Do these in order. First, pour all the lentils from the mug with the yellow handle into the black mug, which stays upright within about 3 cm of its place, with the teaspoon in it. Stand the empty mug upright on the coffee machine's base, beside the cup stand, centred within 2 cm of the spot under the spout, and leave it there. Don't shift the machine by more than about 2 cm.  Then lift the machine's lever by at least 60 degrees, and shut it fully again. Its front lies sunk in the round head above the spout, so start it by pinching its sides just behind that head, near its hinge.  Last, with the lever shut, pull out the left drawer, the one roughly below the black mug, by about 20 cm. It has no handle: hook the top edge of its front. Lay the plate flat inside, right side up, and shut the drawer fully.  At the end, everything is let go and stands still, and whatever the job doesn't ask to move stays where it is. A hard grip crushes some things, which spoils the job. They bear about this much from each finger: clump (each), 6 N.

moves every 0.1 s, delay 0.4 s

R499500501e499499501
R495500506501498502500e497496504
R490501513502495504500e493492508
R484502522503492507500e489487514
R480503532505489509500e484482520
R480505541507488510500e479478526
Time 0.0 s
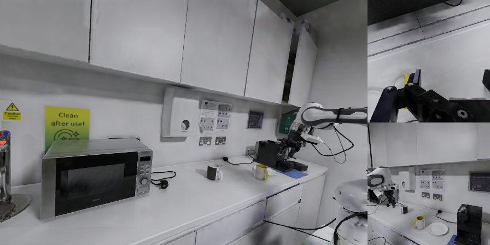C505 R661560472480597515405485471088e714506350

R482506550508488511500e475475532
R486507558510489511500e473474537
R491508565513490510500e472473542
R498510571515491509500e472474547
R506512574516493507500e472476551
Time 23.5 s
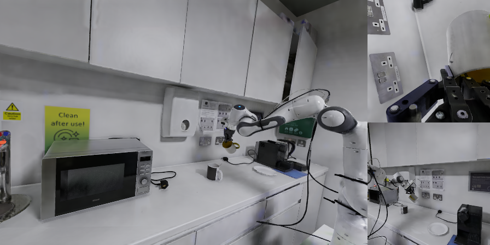C505 R591559542502579561519560422009e671494417

R600530549489525518491e514504521
R610530548490528521491e517505522
R620529545492530523491e520505522
R628527541494532525491e523505521
R635525534496533525491e525505519
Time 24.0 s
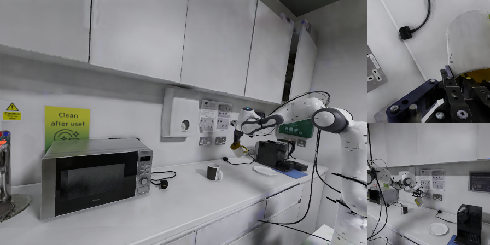C505 R621568558501588548489548413009e675495423

R640522527499535525491e527505517
R641520519502535524491e528505515
R640518510504536523491e529505512
R636516501505535521491e528505510
R629514493506533519491e527504508
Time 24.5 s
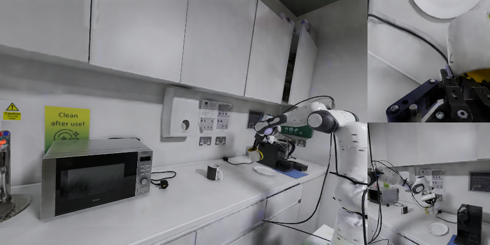C505 R674577575490590542440529425009e684497431

R618512487506531516491e525504506
R603510483506527514491e522503504
R584509483506523511491e518503502
R562507485505518508491e513502501
R538506490503513506491e507501501
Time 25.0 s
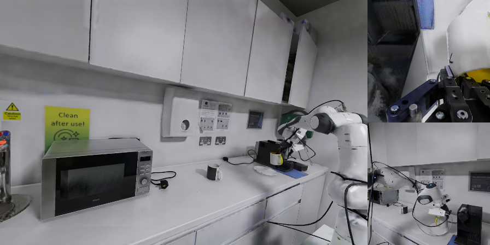C505 R730583575488584554408511462009e696499435

R515504496502507504491e502501501
R501502500501503502491
R496501501
R495501501
R495501501
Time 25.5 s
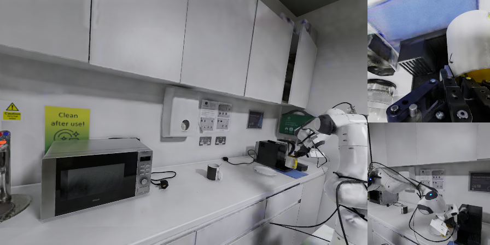C505 R757585569493579560401503485009e702500436

R495501501
R496501501
R498501500
hold
hold
hold
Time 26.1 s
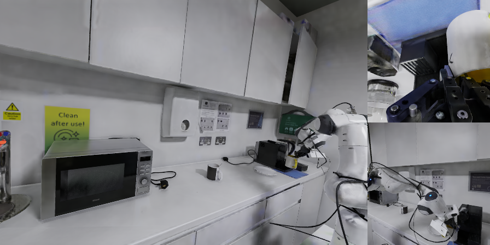C505 R756585569493579561401502485009e702500436

hold
hold
hold
hold
R501504510
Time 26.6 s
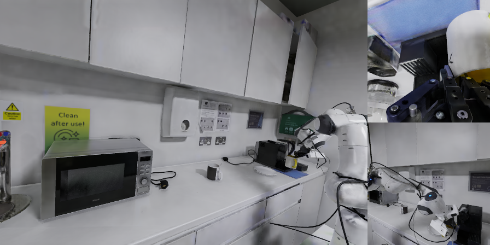C505 R756585569493579561401503486009e702500437

R502508520499501500491
R505513533
R507516545499502500491
R509519553
R508515544
R506514543499502501491
R505511539
R504509537
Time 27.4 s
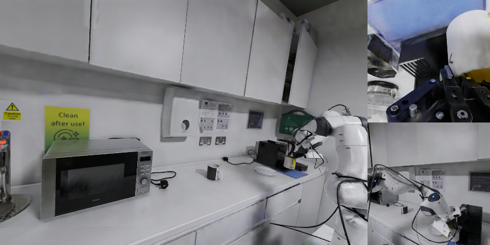C505 R756588575494580560401503486009e702503441

R501508533
R499508529
R499506522
R499506518
R499506515
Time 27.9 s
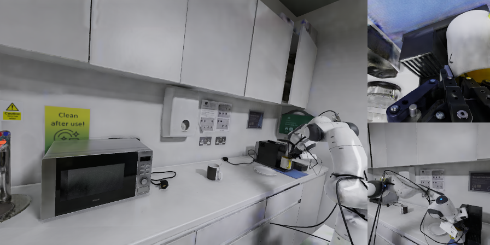C505 R758594588497580560401504489009e703512452

R499505512
R499507510
R500508507
R500507506
R501507505
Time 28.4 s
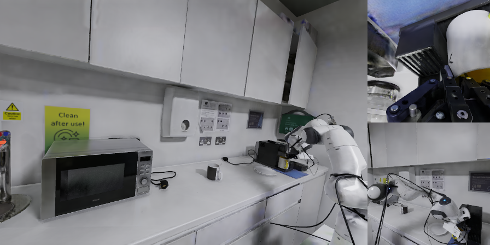C505 R757596594497580561401505489009e703517456

R501509505
R501509505
R501509505
R501509505
R501509505
R500509505
R500508504
R499508503
R499508502
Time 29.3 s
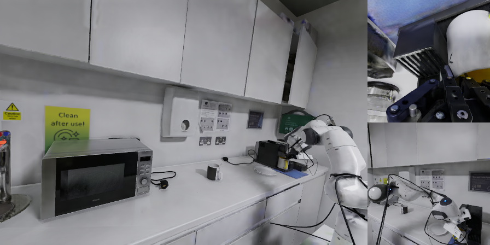C505 R757597595496580560401504489009e704518457

R499508501
R499508501
R498508501
R498508501
R498508501498500499520
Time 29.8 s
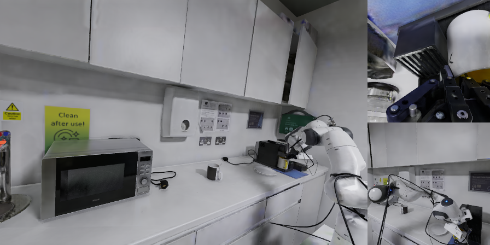C505 R757597595495580560401503488009e705519458

R498508501498500499520
R498508501498500499520
R501505500499500499511
R503499498
R503494497
R503493497
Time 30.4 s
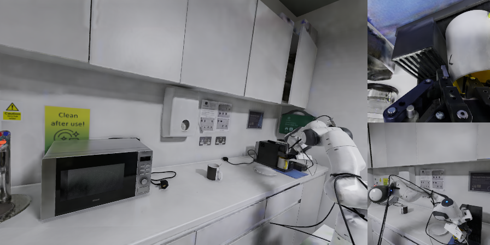C505 R756600596494580560401502488028e705520459

R503495496
R502496496
R500497496
R499498496
R499497495
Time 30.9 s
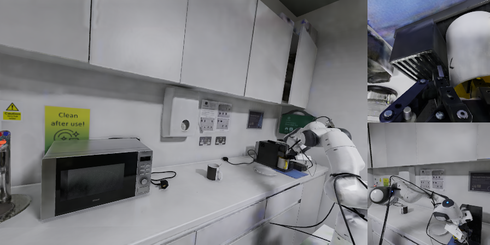C505 R757600597495580559401503488029e705521459

R499496494
R499491491
R499487488
R499482484
R498479480
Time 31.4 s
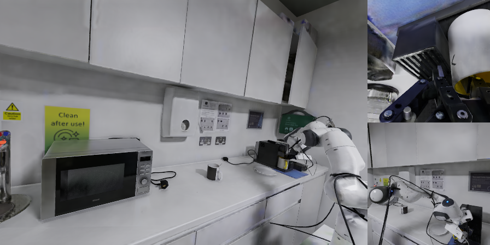C505 R757599597496580560401503488029e705521459

R497477474499498501500
R496476470499497502500
R495473468502492504500
R494470468505488504500
R494466469509482506500
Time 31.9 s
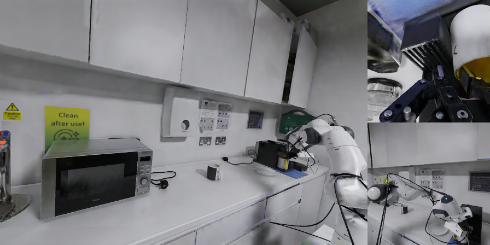C505 R759592594497579561401504489029e705517456

R493463471513479507500
R489456477515477508540
R486451483517477508540
R479443495518478508540
R474438506518479508532
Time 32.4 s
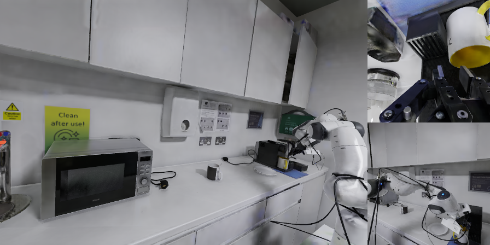C505 R761579585487575565402501478029e707508447

R469443522518482507522
R467451535517485507513
R468470544515490506500
R471486550513493505500
R476498550511495504500
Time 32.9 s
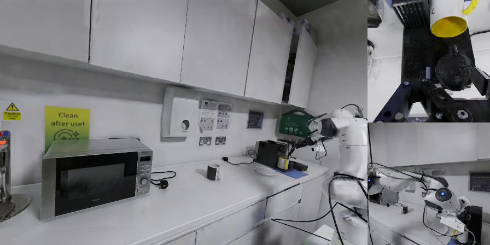C505 R757561581465562571409497458066e711504440

R480505550509496503500
R483507549508498502500
R489505540507499501500
R490506537506500500500
R491506534505500500500
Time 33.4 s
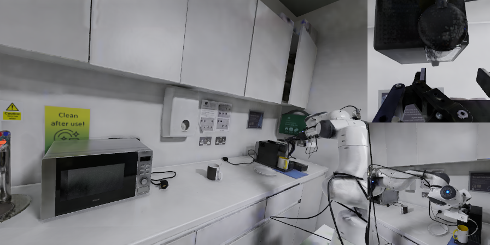C505 R744551592454549574414497449074e712507443

R493505530505500500500
R493506528505501500500
R494507526504501500500
R495507524504501500500
R496505521504501501500
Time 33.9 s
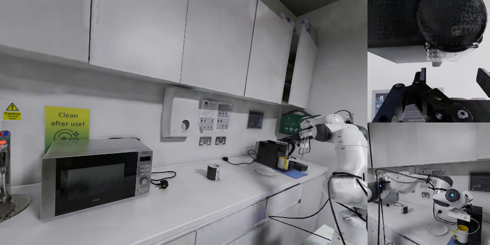C505 R739554602452547574415498447074e713513450

R497506519503501501500
R497506518503501501500
R497507518503501501500
R497507517503501501500
R498506516503501501500
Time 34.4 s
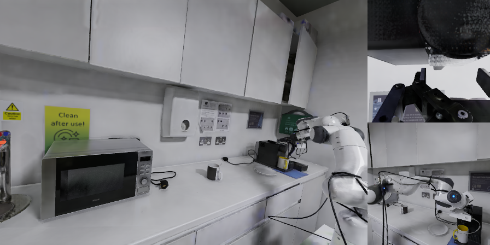C505 R737556606452546575415498447074e713516453

R498504515504501501500
R499502514504501501500
R499501513504501501500
R499501513504501501500
R499501512504500501500
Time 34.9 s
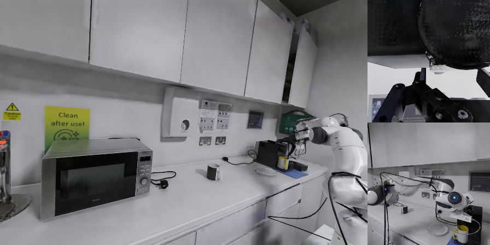C505 R736559608452547575415498447074e713518454

R499502511
R500502508
R501501505
hold
hold
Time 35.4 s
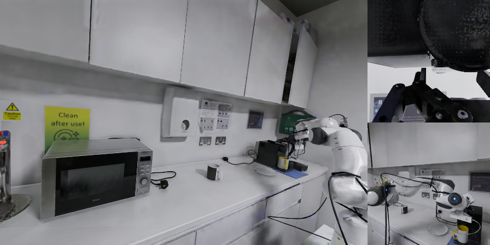C505 R736559610452544576415498448074e713519456

R500498498
R500499498
R500500497
R500500497
R500500497
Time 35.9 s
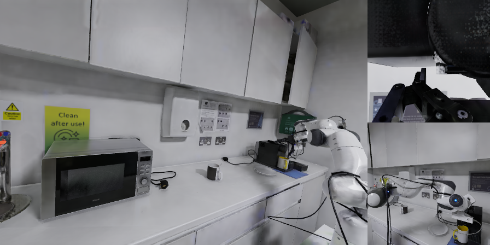C505 R736559612452543576415499447074e713521457

R500500497
R500500497
R500500497
R500500497
R500500497
R500500497
R500500497
R500500497
R499500498
R499500498
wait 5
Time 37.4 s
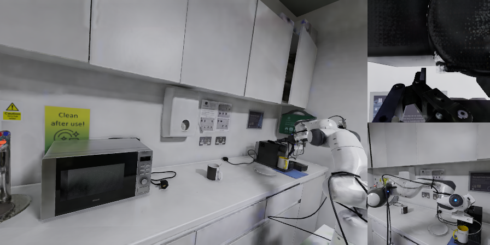C505 R736559611452543576415499447074e713521457

R499500500500500500460
R499500500500500500460
R499500500500500500460
R499500500500500500460
R502500502500501499460
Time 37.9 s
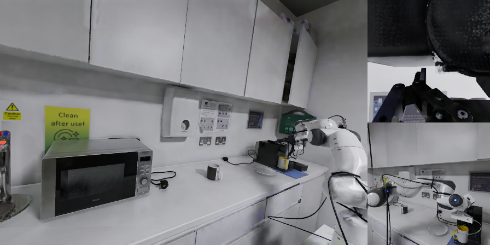C505 R736559611452543576415499447071e713520456

R502500502500501499460
R502500502500501499460
R502500502
R502500502
R502500502
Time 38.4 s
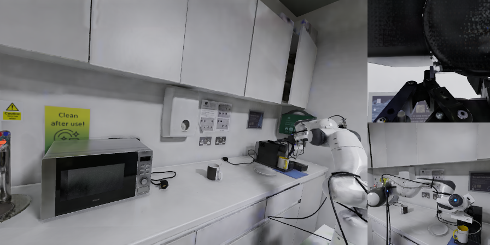C505 R735559611452543576415499447052e713520456

R502500502
R501500501498501498490
R501500501496501497490
R501501501492501495490
R500502501488501492490
R500502501485501490490
R500502501484501490490
R501502502483500490490
R501502503483499490490
R502502503485499491490
R501501503488499493490
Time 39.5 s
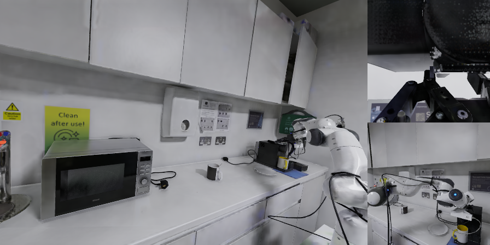C505 R735559610456553572415500448052e712521457

R501501503492499495490
R501500503494499496490
R501500503495500497490
R501500503496500498490
R501500503497500498536
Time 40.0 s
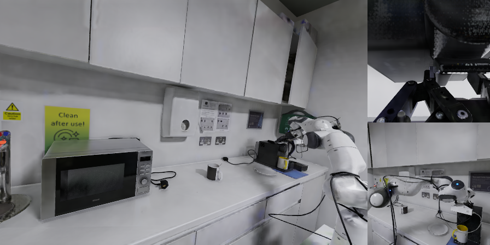C505 R735560610461567563415500448052e711525461

R501500503497500498536
R501499503498501499536
R500495505501501499529
R499491506502501500519
R499491504502500500509
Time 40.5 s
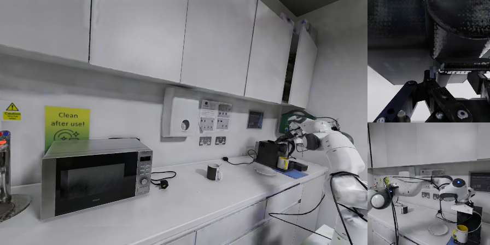C505 R735561610462570560415499447055e711527462

R499493502
R500497501
hold
hold
hold
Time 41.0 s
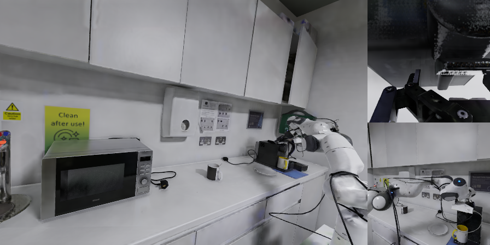C505 R735561611463571559415499448088e712529463

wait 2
R501497496
R502494492
R505489484502500501500
R507485476504500502500
R509486469508500505500
R508488467511499507500
R503494469510499507500
R501498471510499506500
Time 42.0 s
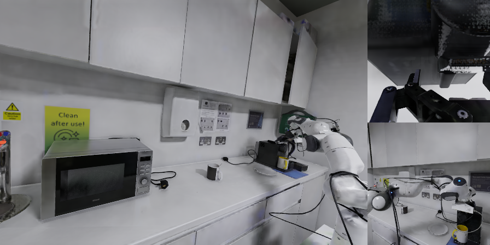C505 R737559610463571560414499448088e712528462

R498500475510499505500
R497500477509499505500
R498500479508499504500
R498499481508500503500
R499498482508500503500
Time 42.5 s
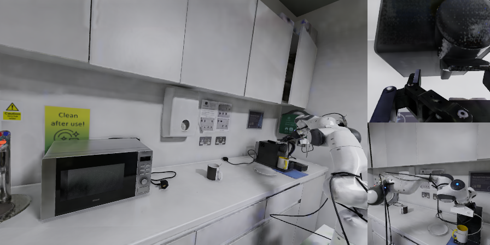C505 R743556603459561567414499449088e713518455

R499498483508500503500
R499498483507500503500
R498499486506500502500
R496499488505500501500
R494499490504500500500
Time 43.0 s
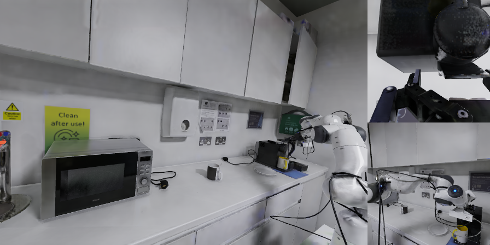C505 R745556599455555571415498448088e713514451

R493499491503500500500
R494498492
R494498492
R496501492
R497506492
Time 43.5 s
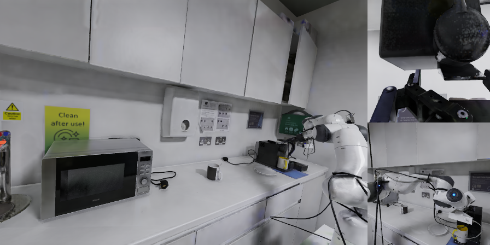C505 R746556597454552572415498448088e713512449

R498510494
R500511496
R500508499
R501503501
R501500502
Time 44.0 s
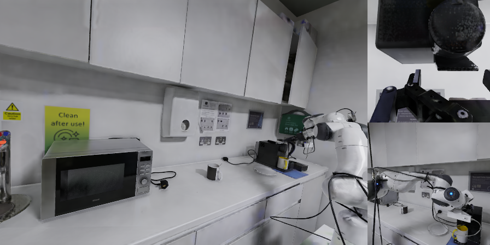C505 R745554596454549574415500447088e712510447

R501498502
R501498502
R501498502
R501498502
R501499502
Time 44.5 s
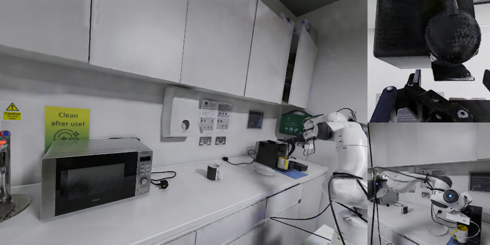C505 R744556595454550574415499448088e712510447

R501499502
R501499502
R501499502
R501500502
R501501502
R501502502
R501502502
R501502502
R501502502500500500460
R501502501500500500460
R500501501500500500460
R500500501500500500460
R500500500500500500460
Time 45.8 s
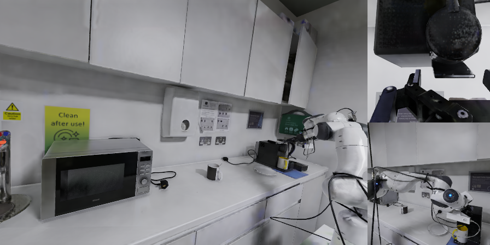C505 R744555595454550574415499448086e712510447

R501499500500501500460
R502499501500501500460
R502500501500501500460
R502500501500501500460
R502499501
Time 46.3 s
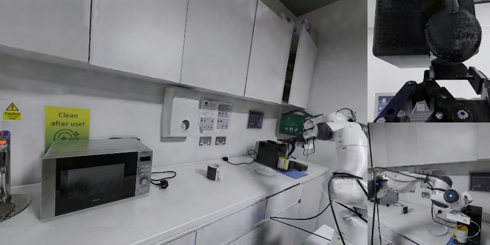C505 R744556595454550573415499447052e712510447

R502499501
R502499501
R502499501
R501496502
R500493503
R497486507
R495480511
R492474516
R490471520
R487471524
R486475525
R486482524
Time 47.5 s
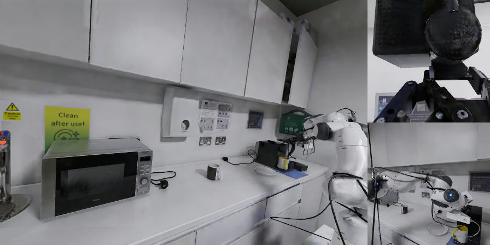C505 R744554596454550573415498448052e712510447

R488487521
R489491519
R491494516
R492496514
R492497514
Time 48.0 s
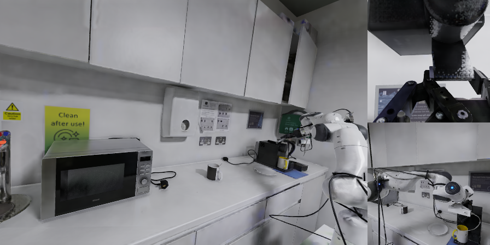C505 R740546602455549574414498449052e712512450

R491497514
R492498513
R493499511
R495501508
R496501506
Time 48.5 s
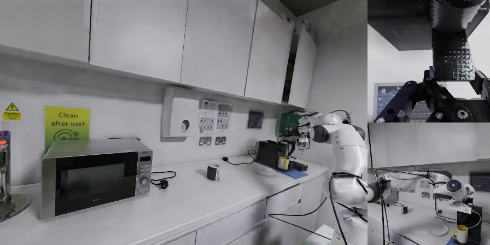C505 R739544605455549574414498449052e712515452

R497502505
R497502504
R498502504
R498502504
R498502504
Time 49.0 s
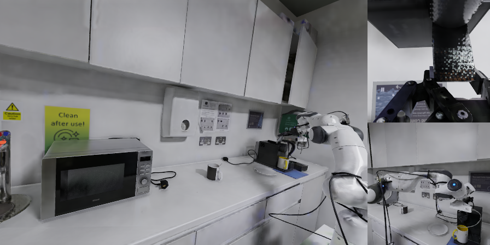C505 R737543607454549575414498449052e712516453

R498502503499499498525
R498503503499499498525
R498503503499499498525
R497504501499498498519
R496504500498498498509
R496504498
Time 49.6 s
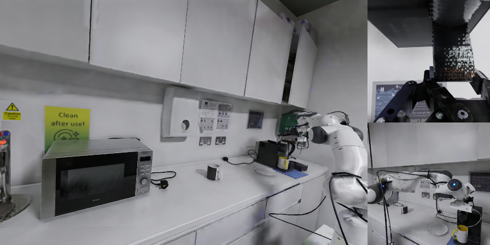C505 R737543607455548575414498449055e712516454

R496502497
R497501496
R498501496
R499500496
R499500497
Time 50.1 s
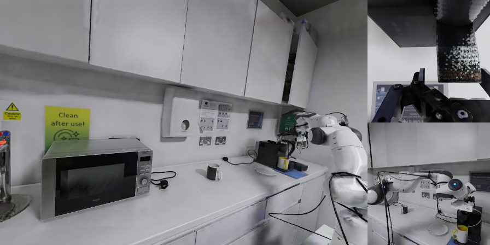C505 R737544609455550575414500449077e712518455

R499499498
R498492501
R496485504
R496479507499500500500
R495477510
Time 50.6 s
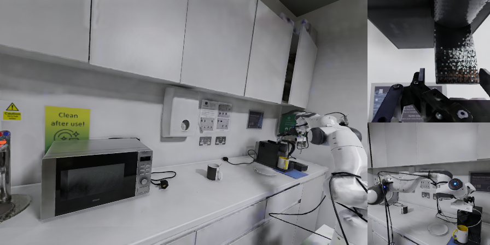C505 R737544608455550574415500448077e712518455

R498485510
R500494509
R501501507
R502503505
R502502504500501499460
